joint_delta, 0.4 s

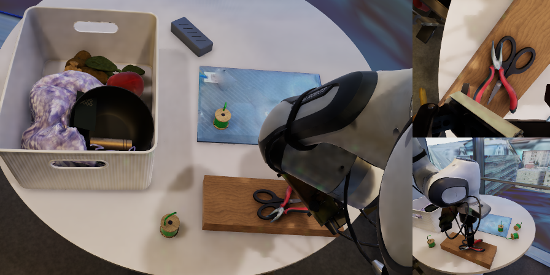R joints -11 -8 0 -164 13 158 29, 359 -67 113, 5 9 -99, 79 60 10, 85. Camera -26 190 847, 56 -9 -83, 3 -99 13

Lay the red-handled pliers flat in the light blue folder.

R509546503499532550481467
